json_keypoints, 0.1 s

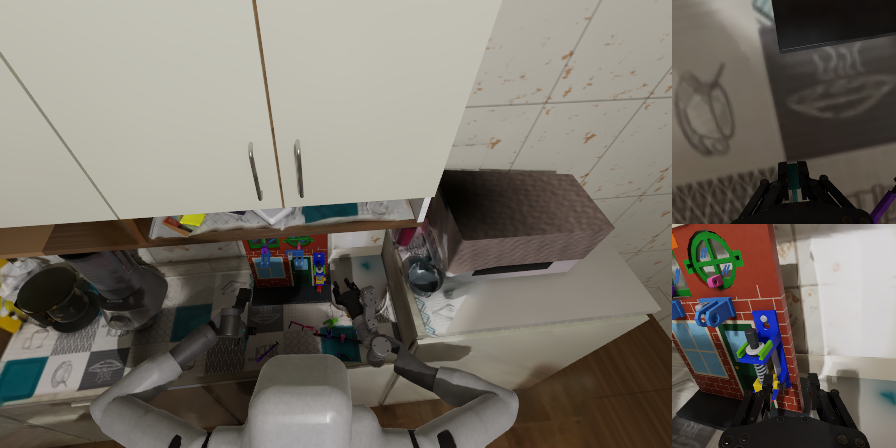R 504 -75 210, 91 41 -4, 39 -90 -16, 34. L 411 259 18, 28 0 -96, -4 -100 -1, 10. Camera -78 -32 1231, 63 -2 -77, -1 -100 2
{"right": {"points": [394.5, -123.8, 215.0, 493.4, -50.7, 214.1, 514.7, -99.7, 205.2]}, "left": {"points": [377.3, 258.9, 132.9, 410.0, 243.6, 17.5, 411.1, 274.0, 17.7]}}

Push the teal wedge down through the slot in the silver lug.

{"right": {"points": [394.5, -124.0, 215.0, 493.4, -50.9, 213.9, 514.7, -99.7, 205.1]}, "left": {"points": [377.4, 258.2, 138.8, 410.0, 248.0, 23.3, 410.7, 268.0, 23.5]}}
